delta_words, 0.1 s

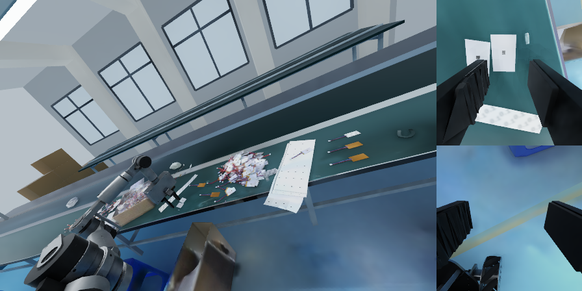R 414 898 -108, 13 96 24, 85 2 -52, 72. L -498 481 573, 0 100 1, -51 1 -86, 40. Base. Head 41 34. Camera 517, -20 42 88, 90 43 0

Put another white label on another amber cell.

R tipaway 0 L right 1 down 3 tipaway 0 close 5
